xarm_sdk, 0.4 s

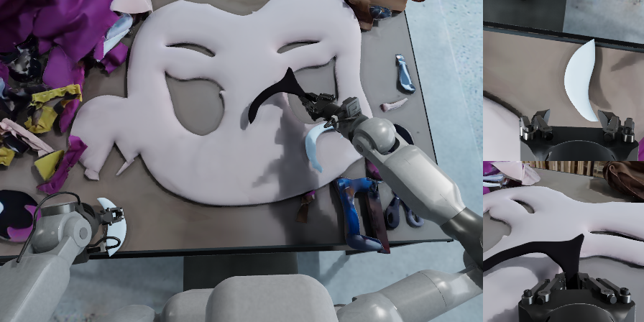R 643 -214 80, 69 45 -57, 55 -83 1, 19. L 284 351 121, 26 4 -96, -14 99 0, 76. Camera 120 -5 1076, 30 -1 -95, -3 -100 0
right.set_servo_cartesian([643.0, -213.6, 79.7, 179.0, -55.2, 34.2])
right.set_gripper_position(185)
left.set_servo_cartesian([284.0, 350.6, 120.9, -180.0, 15.2, -171.7])
left.set_gripper_position(718)

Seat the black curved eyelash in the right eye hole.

right.set_servo_cartesian([688.9, -304.3, 71.7, 179.6, -55.3, 13.2])
right.set_gripper_position(0)
left.set_servo_cartesian([284.1, 350.5, 120.9, -180.0, 15.2, -171.8])
left.set_gripper_position(724)
